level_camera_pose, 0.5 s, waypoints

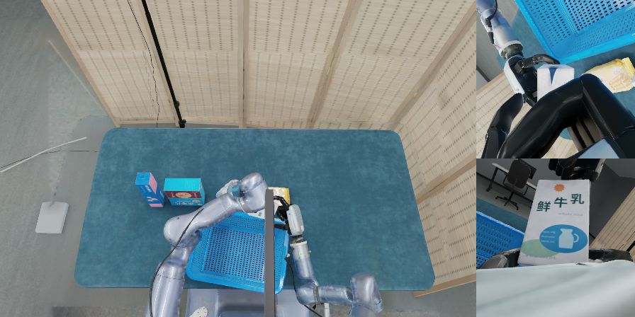R 93 1072 361, -96 -4 28, 26 -50 83, 62, tips -9 90 124, -21 141 141, -24 80 86, -35 82 68, -53 81 63. L 21 1003 359, 64 76 -14, -55 57 61, 71, tips 4 80 131, 19 140 143, 23 76 89, 35 81 71, 51 82 61. Camera 1273, -1 88 47, 100 1 0
R523768340404496528526450583062t500500500i500500500m500500500r500500500l500500500 L505751340564576486445557561071t500500500i500500500m500500500r500500500l500500500

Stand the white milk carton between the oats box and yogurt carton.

R523768340404496528526450583018t500499501 L510755339562576482448557563076t500501499i500499500
